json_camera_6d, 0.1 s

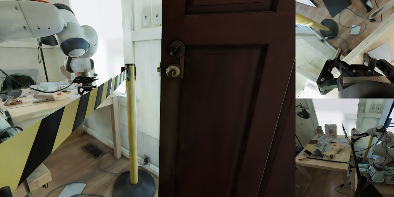R -464 3 1138, 2 96 28, -99 5 -9, 88. Camera 325, -1 -96 -28
{"arm": {"position": [-0.464, 0.003, 1.138], "rotation": [0.099, 0.277, -0.956, -0.995, 0.046, -0.089], "gripper": 0.088}}

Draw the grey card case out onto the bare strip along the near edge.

{"arm": {"position": [-0.481, 0.004, 1.137], "rotation": [0.099, 0.279, -0.955, -0.995, 0.045, -0.090], "gripper": 0.088}}
